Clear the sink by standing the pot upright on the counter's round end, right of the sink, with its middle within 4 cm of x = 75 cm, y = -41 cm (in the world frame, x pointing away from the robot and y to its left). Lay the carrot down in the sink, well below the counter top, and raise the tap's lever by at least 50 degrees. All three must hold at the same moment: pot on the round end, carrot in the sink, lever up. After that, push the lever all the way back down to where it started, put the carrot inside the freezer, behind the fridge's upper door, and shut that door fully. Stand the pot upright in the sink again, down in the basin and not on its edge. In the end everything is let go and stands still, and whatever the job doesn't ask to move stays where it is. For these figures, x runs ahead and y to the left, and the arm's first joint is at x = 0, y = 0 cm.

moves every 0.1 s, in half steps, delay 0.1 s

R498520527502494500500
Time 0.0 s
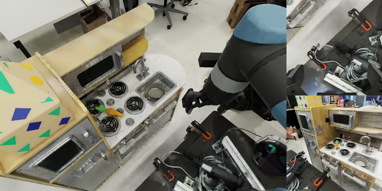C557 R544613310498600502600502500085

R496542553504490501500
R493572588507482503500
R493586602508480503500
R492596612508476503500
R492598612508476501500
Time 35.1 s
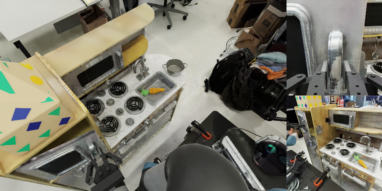C557 R456657292444522580582500557024

R500502500500500500540
R502500500500500500540
R500500498500500500531
R500500498500498500519
R500500498500500500507
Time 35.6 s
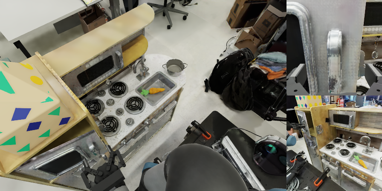C557 R456658292444522580582500557081

hold
hold
hold
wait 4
R499494504497478496500
R499490508495456493500
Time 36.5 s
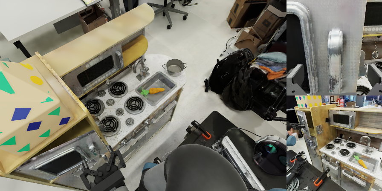C557 R456658292443523579581500558085

R502486512492436489500
R502484512490434489500
R496486513491436491500
R488488512493442491500
R484496500497464494500
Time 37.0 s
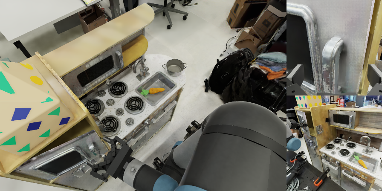C557 R455656295414533539541500591085

R486500490500484498500
R500502470
R510500458500496502500
R523500434501492504500
R529500421501490506500
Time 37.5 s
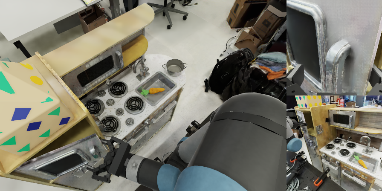C557 R455656289411534532534500594085

R529504409501490506500
R525508407501490504500
R517510407501488504500
R514510405501488504500
R506510404501488504500
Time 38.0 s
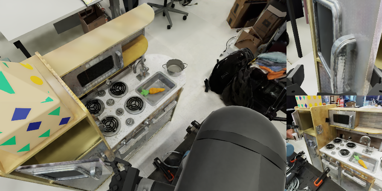C557 R460657269408530525526500597085

R502512405501490504500
R495510414501490504500
R493510424501492504500
R494504456
R497504482
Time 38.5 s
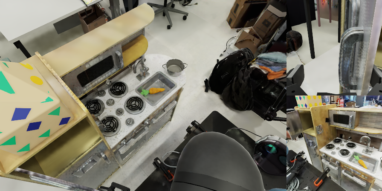C557 R460659250405526518518500598085

hold
hold
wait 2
R521494505
R542488510
R566488547499504496500
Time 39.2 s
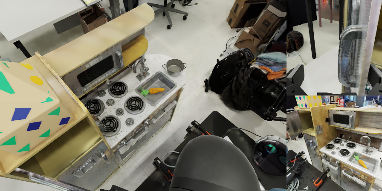C557 R462659250405526517518500598085

R571490581499506492500
R566498620498510488500
R556502633498510488500
R551510642498510488500
R553514642498506486500
